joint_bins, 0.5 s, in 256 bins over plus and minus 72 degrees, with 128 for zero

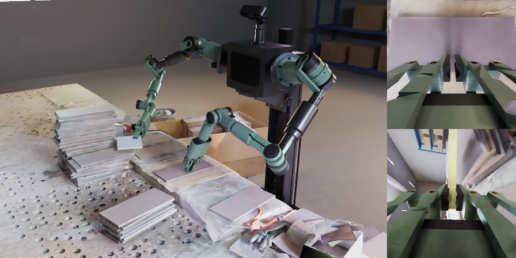R joints 107 -35 -136 -97 52 -13 92, 472 -301 147, 69 69 -21, -9 -20 -98, 9. L joints 42 81 -30 -101 -51 73 2, 366 21 80, 2 -49 -87, -100 -3 -1, 7. Camera 1331 1474 908, -53 -78 -34, -83 56 0

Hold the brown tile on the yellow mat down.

156 136 133 102 147 197 129 0 128 128 128 128 128 128 128 23
